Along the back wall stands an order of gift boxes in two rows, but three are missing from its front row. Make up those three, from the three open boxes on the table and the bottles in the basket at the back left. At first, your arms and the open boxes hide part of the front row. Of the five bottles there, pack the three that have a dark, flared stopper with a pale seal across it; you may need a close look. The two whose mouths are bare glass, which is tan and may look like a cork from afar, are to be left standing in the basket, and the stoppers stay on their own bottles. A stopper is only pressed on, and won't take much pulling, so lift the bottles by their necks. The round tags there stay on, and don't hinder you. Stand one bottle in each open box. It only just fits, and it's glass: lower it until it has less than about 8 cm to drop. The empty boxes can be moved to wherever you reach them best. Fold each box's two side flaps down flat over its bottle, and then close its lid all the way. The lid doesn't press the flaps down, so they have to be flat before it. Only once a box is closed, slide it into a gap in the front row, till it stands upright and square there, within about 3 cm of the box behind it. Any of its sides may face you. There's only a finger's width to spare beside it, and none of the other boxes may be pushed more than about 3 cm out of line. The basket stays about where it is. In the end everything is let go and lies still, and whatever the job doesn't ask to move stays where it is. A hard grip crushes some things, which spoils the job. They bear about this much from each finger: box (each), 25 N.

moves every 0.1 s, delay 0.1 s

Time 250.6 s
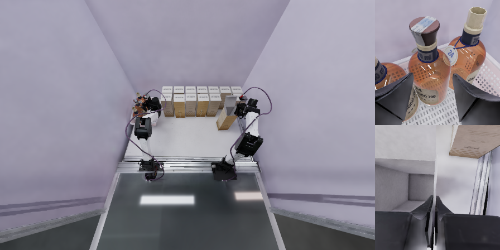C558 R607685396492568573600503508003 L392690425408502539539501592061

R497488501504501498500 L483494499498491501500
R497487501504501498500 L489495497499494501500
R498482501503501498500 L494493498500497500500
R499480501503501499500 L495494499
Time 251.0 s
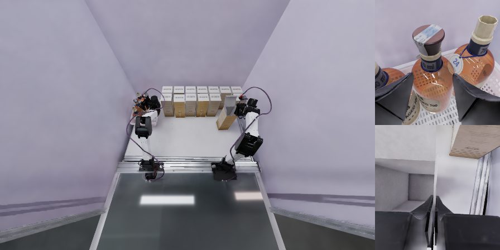C558 R607683396492567574600502509003 L388690426405502532532503595061

R501483501 L496495500
R500486499 L496495500
R499491497 L496495500
R499491497 L496497499
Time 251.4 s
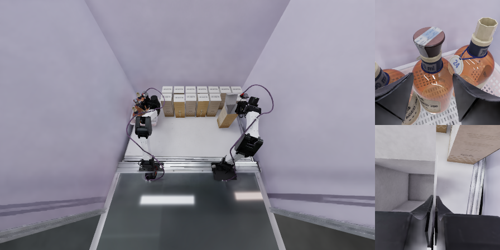C558 R607678397493565576600500508003 L388689426405501531531503595061

R499491498 L498499499
R500492498
R500496498
R500501498497501501500
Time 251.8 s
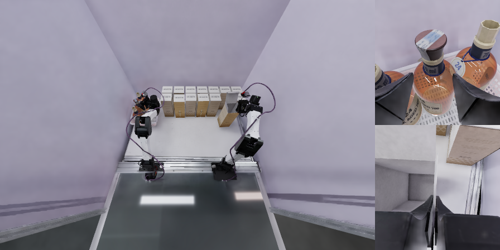C558 R607674396494564577600500508003 L387688425405502530530504595061

R500505499497501501500
R500507500497501501500
R500507500497501501500
R500507500497501501500
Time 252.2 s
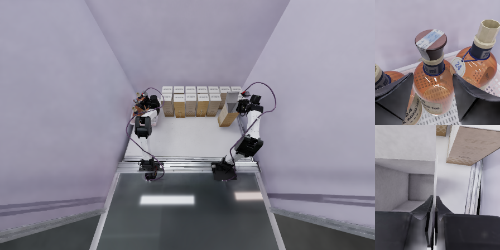C558 R607673396494564577600500508003 L387689425405502530530504595061

R500506500497501501500
R500505501
R500504502
R500503501
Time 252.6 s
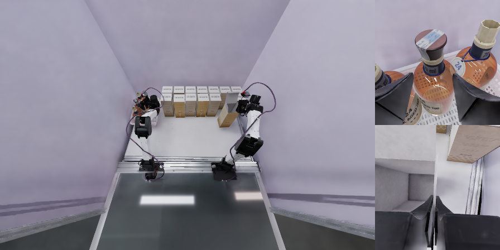C558 R607674396494566575600500507003 L387689425405502530530504595061

hold
hold
hold
R489499499 L491502502
R477500497 L481504504
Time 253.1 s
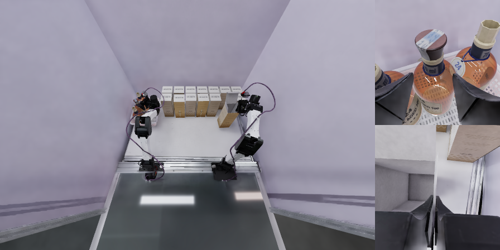C558 R607675396494566575600501507003 L387689426405502530530504595061

R464501496 L474506507
R458501493501502500500 L468507509
R459496491503503499500 L470510511
R462492493505505499500 L475511513
